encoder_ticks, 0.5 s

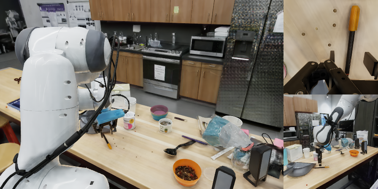R joints 15 18 12 -129 -6 147 -25, 482 252 46, 0 0 -100, -83 56 0, 53. Camera -152 -312 679, 80 42 -43, 45 -89 -3
2217,2249,2187,583,1981,3725,1764,53

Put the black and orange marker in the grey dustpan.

2226,2275,2179,567,1963,3765,1795,36
